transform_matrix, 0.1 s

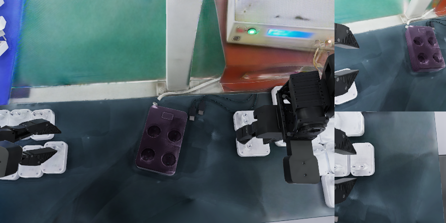R 320 -219 91, 1 0 -100, 2 100 0, 46. L 318 269 132, 27 -40 -87, -88 27 -40, 41. Camera 168 3 757, 32 -1 -95, -3 -100 0
right matrix: -1.000 0.021 0.013 0.320 0.021 1.000 -0.005 -0.219 -0.013 -0.004 -1.000 0.091; gripper: 0.046
left matrix: -0.395 -0.877 0.274 0.318 -0.876 0.270 -0.400 0.269 0.276 -0.398 -0.875 0.132; gripper: 0.041

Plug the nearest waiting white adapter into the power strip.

right matrix: -1.000 0.020 0.015 0.321 0.019 1.000 -0.004 -0.219 -0.015 -0.003 -1.000 0.103
left matrix: -0.356 -0.899 0.256 0.318 -0.898 0.253 -0.360 0.280 0.258 -0.358 -0.897 0.131; gripper: 0.040
